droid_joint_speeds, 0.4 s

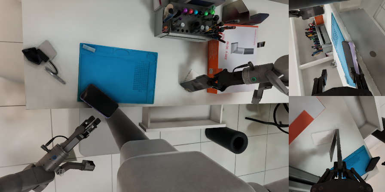R joints -65 105 45 -111 -125 -51 -52, 279 -269 274, -18 33 -93, -81 49 33, 10. L joints -41 74 147 -112 46 42 62, 118 169 202, 65 -72 -25, -8 26 -96, 56. Camera 294 207 892, -11 -31 -94, 5 -95 31

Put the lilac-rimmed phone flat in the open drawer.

[0.00, 0.00, 0.00, 0.00, 0.00, 0.00, 0.00, 1.00, 1.19, -0.52, -1.01, 0.56, -0.65, 0.00, 0.68, 0.25]
